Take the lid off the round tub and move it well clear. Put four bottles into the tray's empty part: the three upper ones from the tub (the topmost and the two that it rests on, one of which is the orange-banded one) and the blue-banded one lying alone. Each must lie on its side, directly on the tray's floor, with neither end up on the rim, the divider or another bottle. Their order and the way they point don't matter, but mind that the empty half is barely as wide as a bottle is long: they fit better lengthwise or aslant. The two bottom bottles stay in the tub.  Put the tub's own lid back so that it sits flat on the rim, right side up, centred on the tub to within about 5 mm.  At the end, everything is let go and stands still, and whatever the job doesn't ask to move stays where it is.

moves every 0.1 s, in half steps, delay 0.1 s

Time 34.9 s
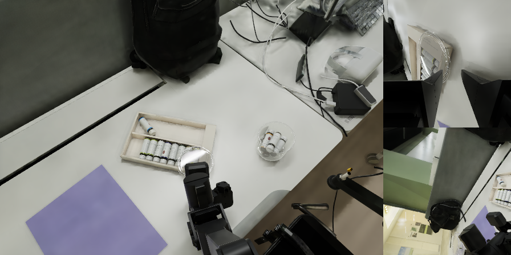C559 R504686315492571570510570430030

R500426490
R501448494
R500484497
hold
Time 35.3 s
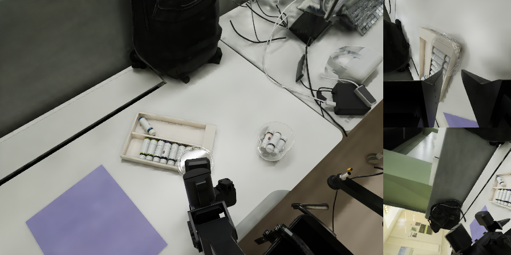C559 R504676313492571570510570430030

hold
hold
R503500503499498498500
R507500512498496494500
R514496527496494488500
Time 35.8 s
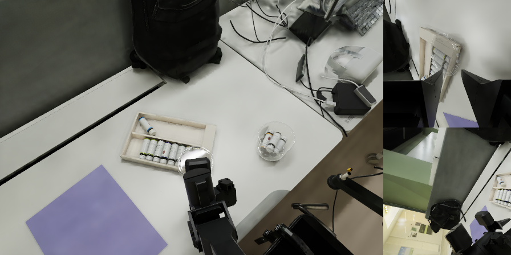C559 R505676313493571570510570429030

R524494540493492482500
R534492549490490475500
R544490557487486472500
R555490561485484468500
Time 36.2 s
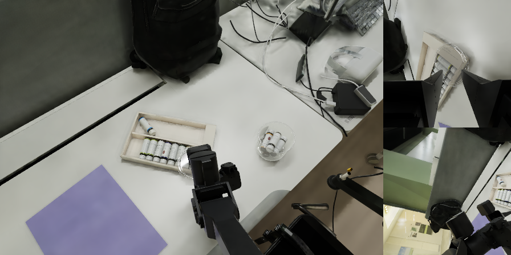C559 R510675322498576565524564427030

R566490563482482468500
R573490562479480468500
R580490558478478469500
R589490554476476470500
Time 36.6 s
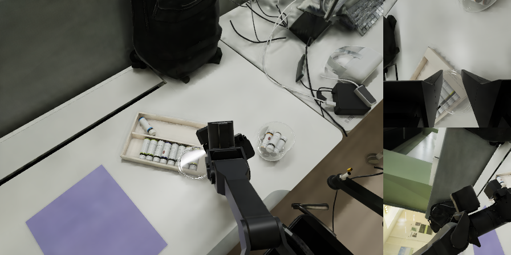C559 R521674333507582557543549424030

R595492544475476472500
R594492537474474474500
R594494527475474479500
R592494518475476482500
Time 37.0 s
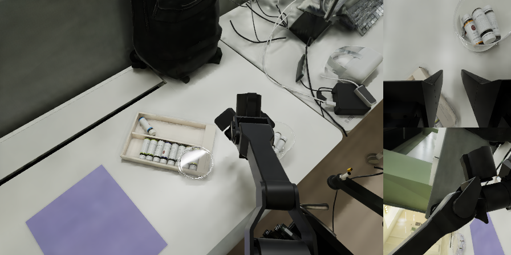C559 R542672343515589542565523428030

R586494511476476486500
R576496505478478489500
R567496500482482491500
R554500497485484494500
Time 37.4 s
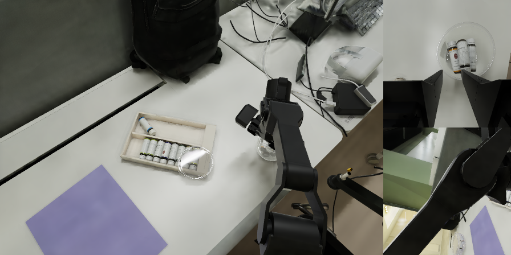C559 R559672344518594530577506437030

R537498498489488496500
R522500498493492498500
R507500499
hold
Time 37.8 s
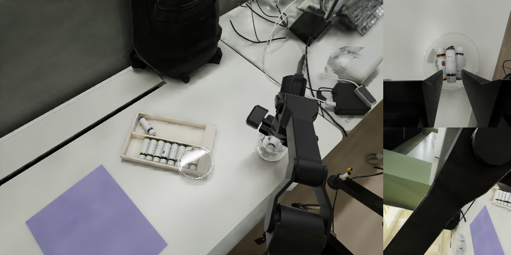C559 R566672344518595525581500442030

hold
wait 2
R500512500
R502524499498500501500
R499532498497498503500
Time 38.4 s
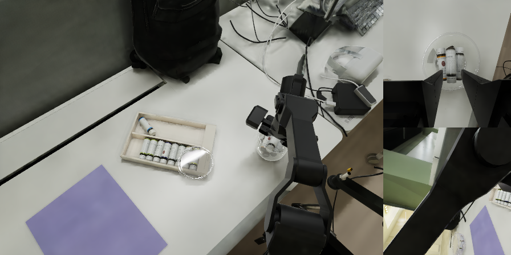C559 R566673344518595525582500442030

R500532500497498503500
R502532499497498503500
R500530497497498503500
R500526497
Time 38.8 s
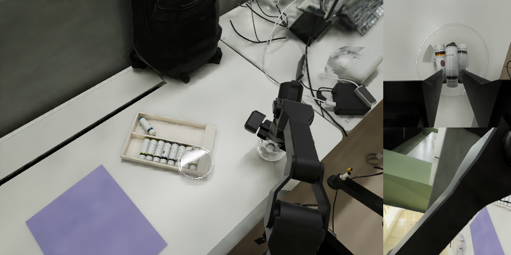C559 R566679344516596523582500443030

R497516500
R500510500
R500506500498500501495
R499504498498500501495
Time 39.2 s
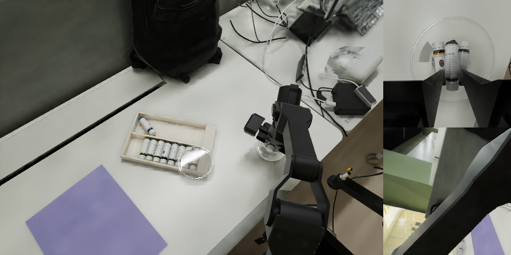C559 R566682344516596523583500444029

R500500500500500500490
R499500498500500500490
R500498500500500500495
R499500498500500500490
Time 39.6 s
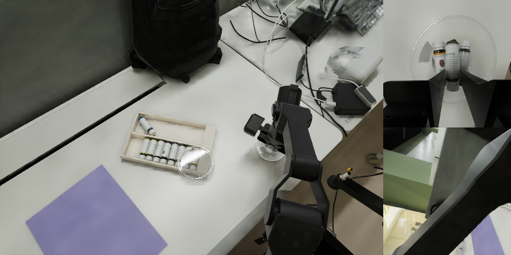C559 R566682344515596522583500444021

R500498500500500500495
R500500500500500500495
R503466500500500500495
R500434500500500500505
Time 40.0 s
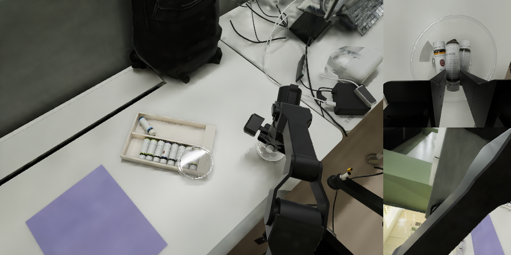C559 R566682344515596522583500444020

R501412502
R503414500
R502450499
R500482500
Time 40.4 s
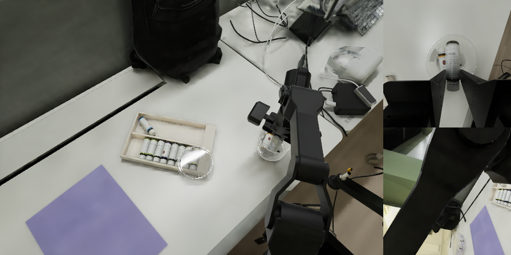C559 R566668344515596522583500444020

hold
hold
hold
hold
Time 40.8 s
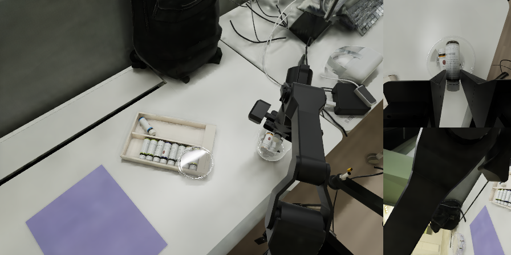C559 R566666344515596522583500444020

R483502511500492500500
R438512537503470500500
R372528570507442502500
R311540588511416504500
R263546588515400506500
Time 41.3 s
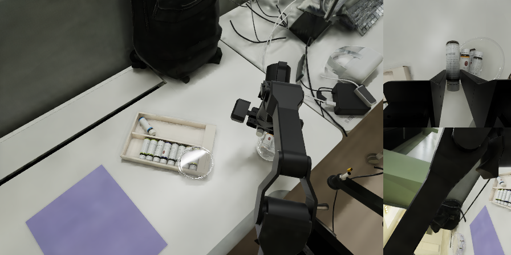C559 R549669353507596528595502468020

R241546567517394505500
R235546541518396503500
R258538515518408503500
R308530498514428504500
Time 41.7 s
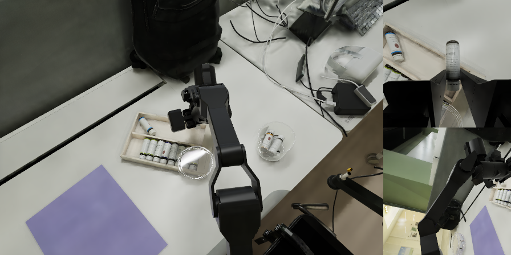C559 R505678364483592534595506531020

R383520492510456502500
R455508495504482502500
R494502499
R504498502
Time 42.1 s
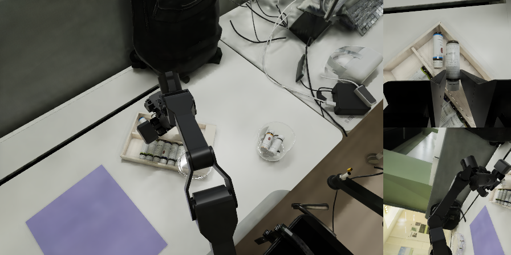C559 R478682363469589532578505562020

hold
hold
hold
hold
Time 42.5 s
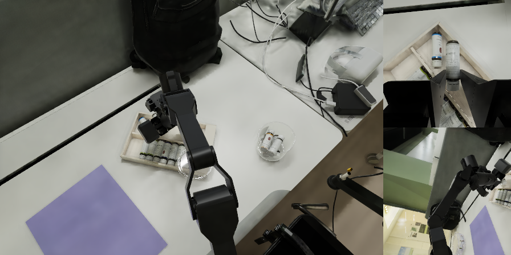C559 R478682363469589532579505562020

hold
R500514500500500503500
R500526500498500504500
R500532500497500505500
R499532498495500507500
R499530498496500508500
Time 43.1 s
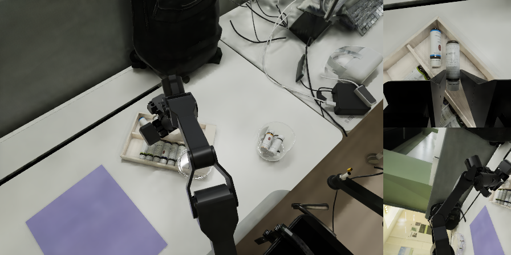C559 R478686363467589531578507562020

R499526498498500507500
R502518499
R500512500
R501506502500500500514
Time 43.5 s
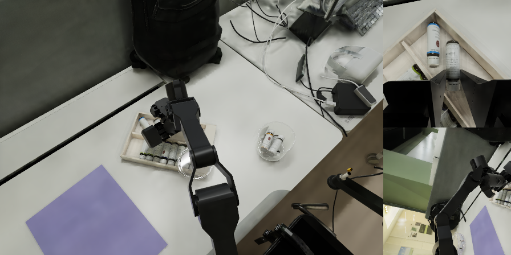C559 R478691362463588530578512561020

R500502500500500500511
R500500500500500500507
hold
hold
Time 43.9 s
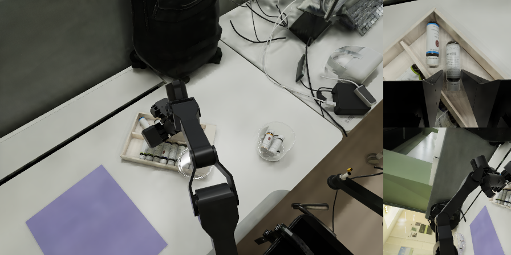C559 R478692363463588530578512561029

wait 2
R503464500
R506428501
R506406501
R506408501
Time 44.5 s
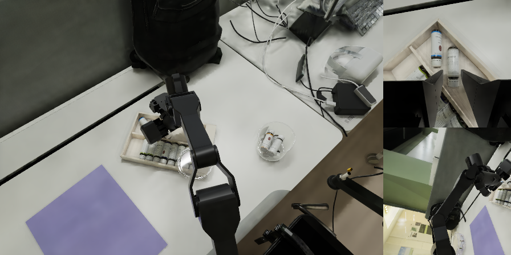C559 R479683363463588530578512561029

R504448499
R500482500
hold
R500504500
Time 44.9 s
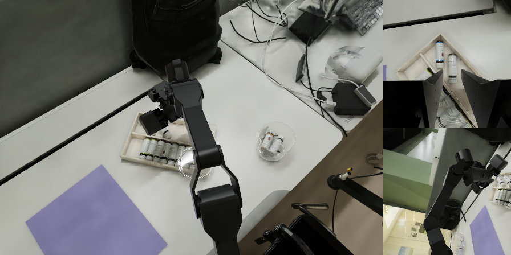C559 R479673363463588530578512561029

hold
hold
R527500504497508500500
R595498513494532499500
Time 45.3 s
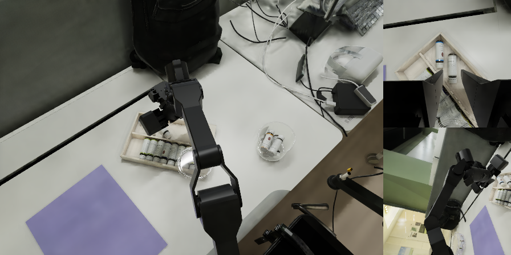C559 R480674363463588530579512561029

R684492519491564502500
R757492506488590504500
R788490479488602507500
R788490446491606508500
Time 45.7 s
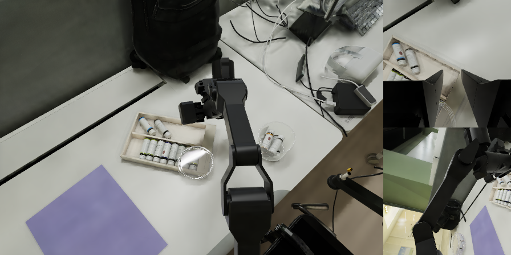C559 R511673366475590537595515527029

R757494421492598509500
R699496419495580507500
R619496443498550504500
R545496476498520501500
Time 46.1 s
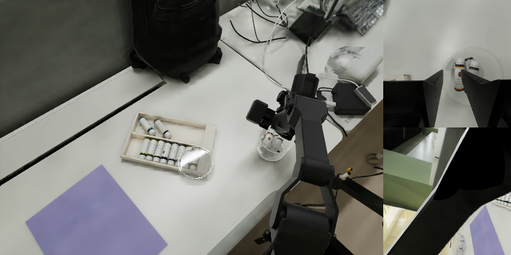C559 R565671351499591541588520457029

R506498498
R497498503
hold
hold
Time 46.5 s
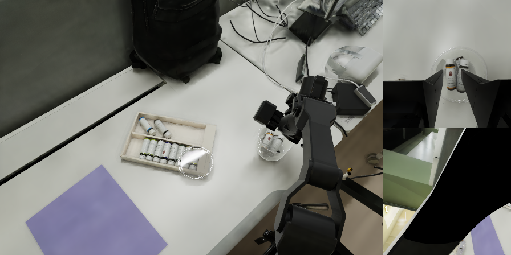C559 R568670350501592540586520453029

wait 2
R498510501
R495522504499498498500
R495532504497498497500
R495534504496498495500
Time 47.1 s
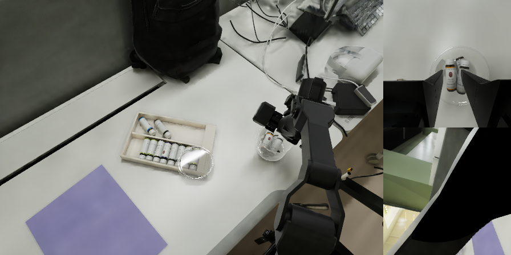C559 R568672350501592540586520453029

R496532501
R496530501497498497500
R496532501
R497532503496498495500
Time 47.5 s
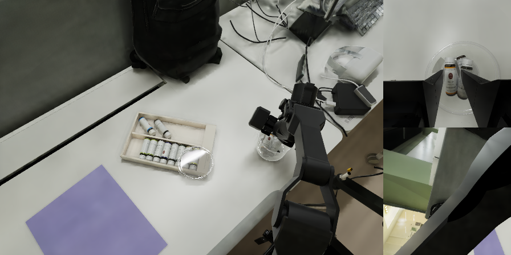C559 R567678351503592539587517454029

R495530504
R495528504497498497500
R498522501
R499514498
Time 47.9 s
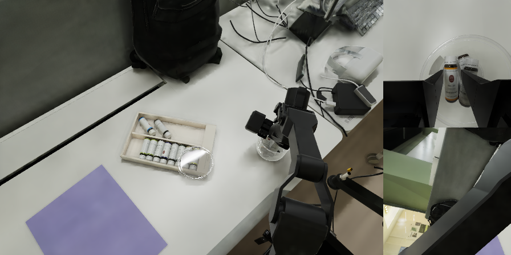C559 R566684351504593537588514455029

R499508498497500500495
R499506498497500500495
R500504497498500501490
R502502499500500500490
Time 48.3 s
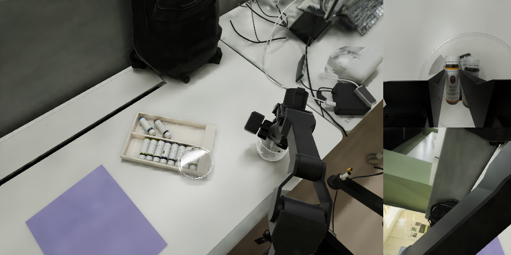C559 R565685351504593537589513456022

R500504497500500500495
R500504497500500500490
R500504500500500500495
R499502498498500501495
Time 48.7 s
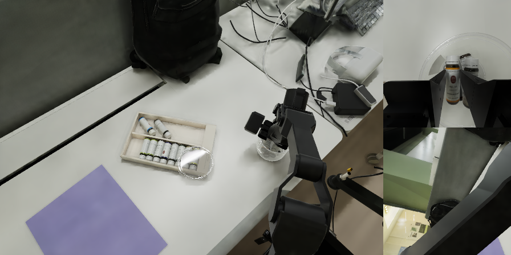C559 R566685351504593537589514456020

R505462496500500500495
R506422495500500500505
R510396497
R509394495
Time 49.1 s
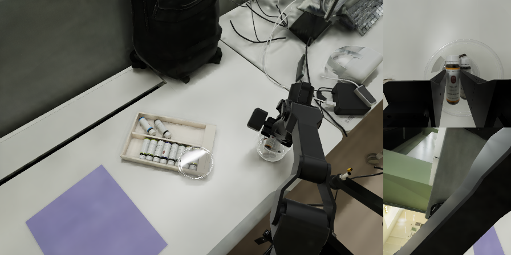C559 R567677350504593536588513455019

R505438496
R500476500
hold
hold
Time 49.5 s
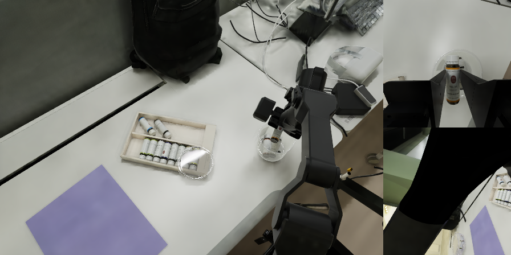C559 R568666350505593536588513455019

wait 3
R480502511500490497500
R429512536501468494500
R356526564501436492500
R291538576503412487500
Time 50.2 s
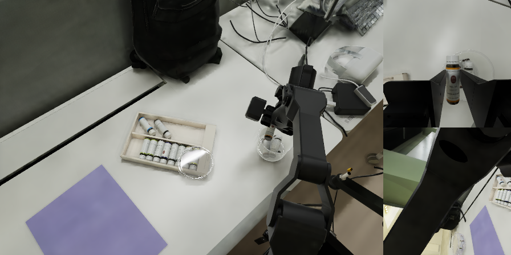C559 R559668354501593537594511468019

R250544565506400485500
R236546543509398485500
R249544517510404487500
R295536498508422491500
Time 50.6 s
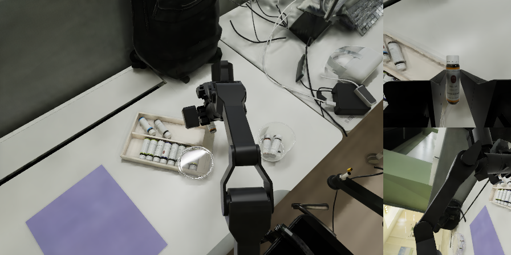C559 R509677365484592536593502536019

R373522492505452493500
R448510496503480497500
R494502499
R503500500
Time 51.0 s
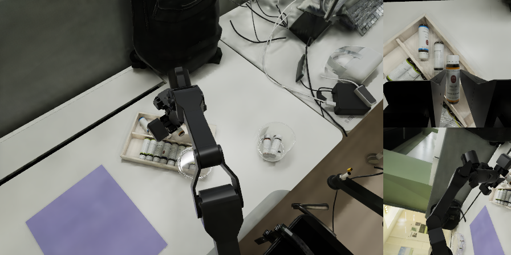C559 R487681364477591533579498562019

hold
hold
hold
hold
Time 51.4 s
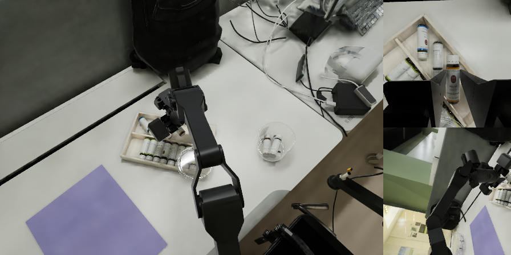C559 R487681364477591533579498562019

hold
R500512500
R501524502
R501532502
R501532502
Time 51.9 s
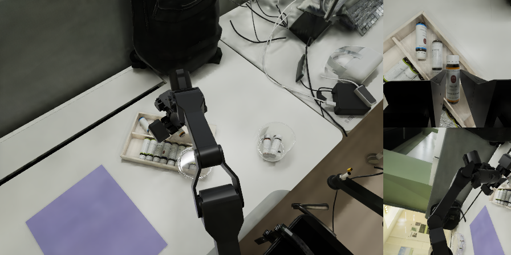C559 R487684364477591533579498562019

R498532501
R498520501
R501510502
R501506502
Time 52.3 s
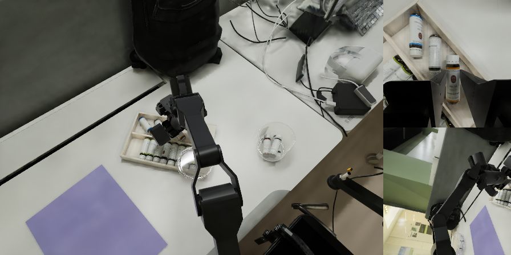C559 R487689364477591533579498561019

R500504500501500502514
R500504500501500502512
R498500501500500500507
hold
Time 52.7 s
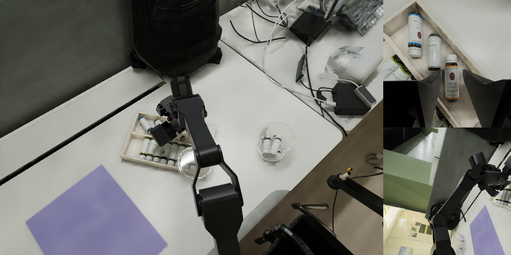C559 R487689364476591534579498561035

hold
hold
hold
R499470496
R500438497
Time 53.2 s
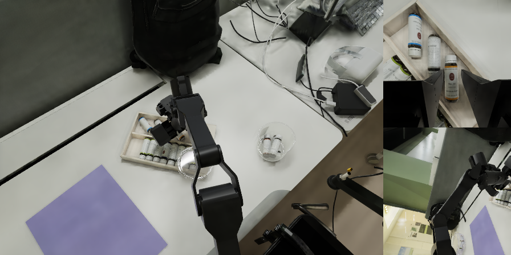C559 R487689364476591534579498561030

R502420499
R502418499
R499452498
R499482498
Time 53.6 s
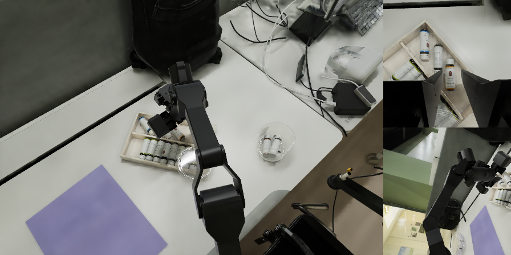C559 R488675364476591533579498561030

hold
hold
hold
hold
